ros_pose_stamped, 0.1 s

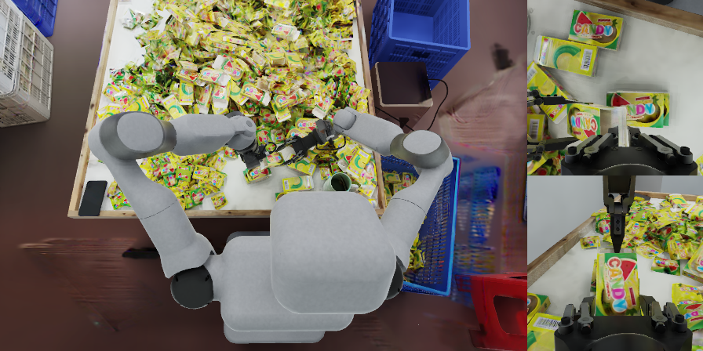R 438 -7 66, -30 82 -48, 94 34 -1, 55. L 413 66 99, 5 -18 -98, -33 92 -19, 11. Camera 5 52 1214, 30 0 -95, -1 -100 0
right_pose: {position: {x: 0.4380, y: -0.0073, z: 0.0664}, orientation: {x: -0.495, y: -0.705, z: -0.289, w: 0.417}}
right_gripper: {position: 0.0551}
left_pose: {position: {x: 0.4129, y: 0.0655, z: 0.0988}, orientation: {x: -0.170, y: 0.981, z: -0.094, w: 0.007}}
left_gripper: {position: 0.0111}

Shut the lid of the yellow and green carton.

right_pose: {position: {x: 0.4384, y: -0.0076, z: 0.0664}, orientation: {x: -0.496, y: -0.705, z: -0.289, w: 0.416}}
right_gripper: {position: 0.0146}
left_pose: {position: {x: 0.4090, y: 0.0774, z: 0.1139}, orientation: {x: -0.171, y: 0.968, z: -0.182, w: 0.020}}
